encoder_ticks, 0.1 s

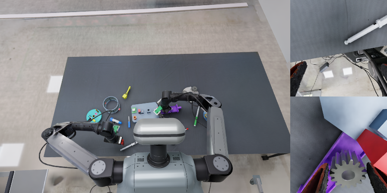R joints 22 160 -78 -19 -86 -47, 410 -80 54, -1 3 -100, 77 64 1, 42. L joints -21 119 -23 12 88 -84, 161 254 128, -18 -6 -98, -20 -98 9, 92. Camera 23 44 1189, 40 1 -92, -3 -100 -2
2303,3869,1165,1827,1069,1512,42,1811,3403,1786,2188,3052,1089,92

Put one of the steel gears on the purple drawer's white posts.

2295,3871,1158,1822,1071,1509,0,1811,3403,1786,2188,3052,1089,92
